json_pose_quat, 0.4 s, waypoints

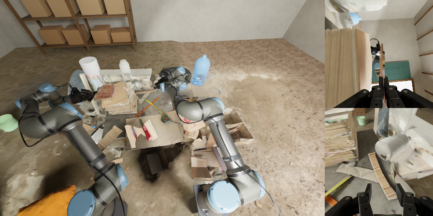R 921 -24 84, 17 76 -63, 97 -24 -3, 51. L 722 442 214, 28 -96 6, -7 4 100, 5. Camera -63 -51 897, 65 -2 -76, -6 -100 -2
{"right": {"position": [0.921, -0.024, 0.084], "rotation": [0.277, -0.713, -0.553, -0.331], "gripper": 0.051}, "left": {"position": [0.722, 0.442, 0.214], "rotation": [0.718, 0.681, 0.080, 0.125], "gripper": 0.005}}

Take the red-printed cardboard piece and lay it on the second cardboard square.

{"right": {"position": [0.939, -0.016, 0.044], "rotation": [0.264, -0.708, -0.567, -0.329]}, "left": {"gripper": 0.000}}
